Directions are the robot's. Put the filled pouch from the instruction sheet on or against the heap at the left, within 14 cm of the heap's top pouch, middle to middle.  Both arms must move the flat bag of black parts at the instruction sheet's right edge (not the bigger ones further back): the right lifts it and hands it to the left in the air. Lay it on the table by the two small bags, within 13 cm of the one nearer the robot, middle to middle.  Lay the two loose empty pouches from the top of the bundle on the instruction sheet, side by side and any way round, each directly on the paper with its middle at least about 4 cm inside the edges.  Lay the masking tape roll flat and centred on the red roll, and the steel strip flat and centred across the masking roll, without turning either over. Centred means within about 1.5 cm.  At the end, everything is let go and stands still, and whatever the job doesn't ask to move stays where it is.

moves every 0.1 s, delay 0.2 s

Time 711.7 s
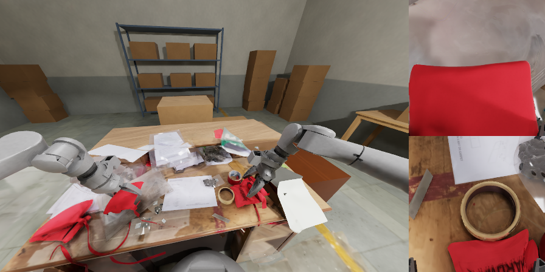C531 R552635347463593502506501600097e623564274 L406638335510597524599488507111e377541242 E500533

L476498476497496503490e499488482
L478498477497497503490e499488485
L480497480497497503490e500488487
L482497482498498502490e500489489
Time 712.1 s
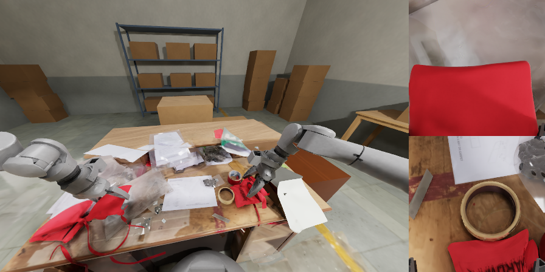C531 R552635347463593502506501600097e623564274 L393634327503597523599494514111e377536234 E500533

L485496484498498502490e500490490
L486498485497498502490e500491493
L490498488498499502490e500493495
L493498492e500494496
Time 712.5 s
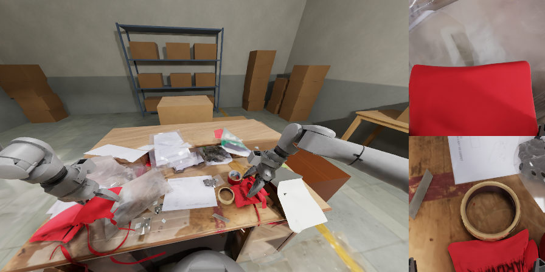C531 R552635347463593502506501600097e623564274 L386631322499598522598498518110e377531230 E500533

L496499494e500497497
L498500496e500499499
L499500498
L499500498
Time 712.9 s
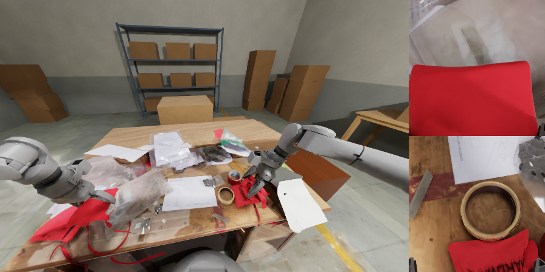C531 R552635347463593502506501600097e623564274 L384631320497598521598499518110e377530229 E500533

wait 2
L488503500501494500490e500500496
L458509502503480499490e500501487
L418516498507465500490e501502478
L388517487509458503490e502501470
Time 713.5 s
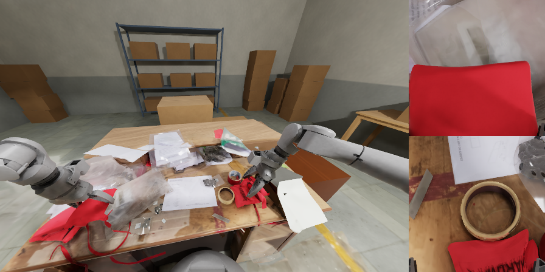C531 R552635347463593502506501600097e623564274 L383631319497598521598499520110e377530228 E500533

L385514472508461505490e503499471
L416507473505474505490e503498480
L462504484502489503490e501498490
L491501496501497501490
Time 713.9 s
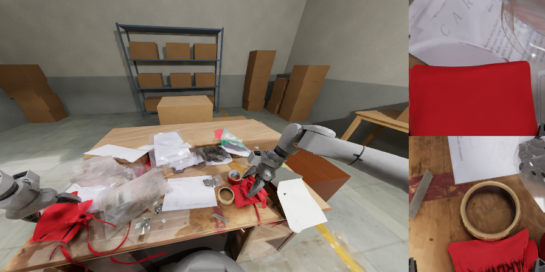C531 R552635347463593502506501600097e623564274 L341636314479594526573498568110e378530218 E500533

hold
hold
hold
hold
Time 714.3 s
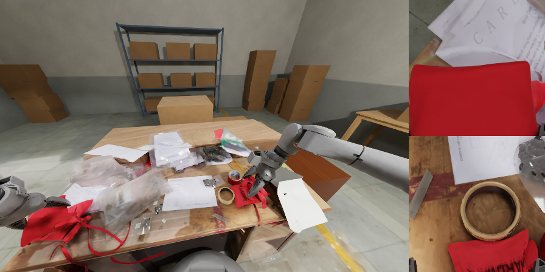C531 R552635347463593502506501600097e623564274 L335637311476594526569498572110e378529216 E500533

hold
hold
hold
hold
